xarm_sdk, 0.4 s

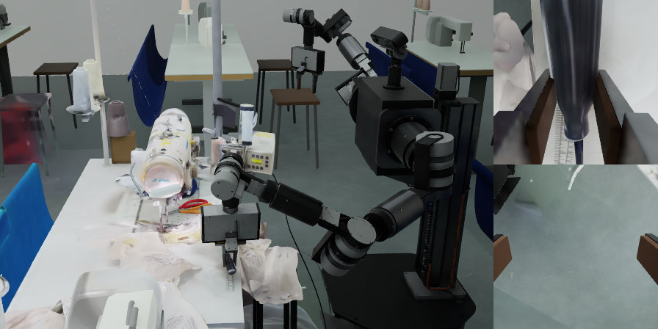R 289 -504 210, 1 -2 -100, 66 -75 2, 74. L 639 601 36, 2 -19 -98, 100 9 0, 19. Base. Head 16 36. Camera 664 1979 830, -5 -93 -36, -100 5 0
right.set_servo_cartesian([289.4, -504.1, 209.8, 179.1, 0.3, 41.5])
right.set_gripper_position(850)
left.set_servo_cartesian([638.6, 600.7, 36.2, 179.9, 11.2, 95.2])
left.set_gripper_position(221)
base.move(0.0, 0.0, 0.0)
head.move(15.9, 35.5)

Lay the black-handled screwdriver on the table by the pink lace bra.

right.set_servo_cartesian([289.5, -504.1, 209.8, 179.1, 0.3, 41.5])
left.set_servo_cartesian([635.5, 659.6, 21.6, 179.7, 11.3, 90.2])
left.set_gripper_position(134)
head.move(15.9, 35.6)
